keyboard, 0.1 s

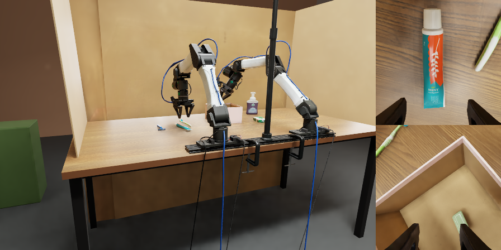R 212 196 1553, -55 84 -3, 34 25 91, 39. L -22 265 1333, 3 100 -6, 81 1 59, 55. Camera 337, 0 23 97, 100 0 0

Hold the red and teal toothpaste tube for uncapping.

R> d6 r6 s10 k3 e2 j1
